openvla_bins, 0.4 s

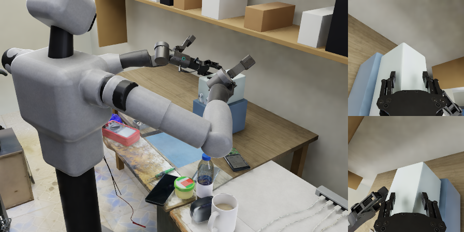R 229 -160 1491, 29 -15 95, 63 77 -7, 56. L 181 -196 1551, 89 24 39, 45 -36 -82, 58. Camera 831, 1 -88 -47

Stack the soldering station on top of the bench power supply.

130 129 128 127 129 129 189 127 128 130 127 127 127 196
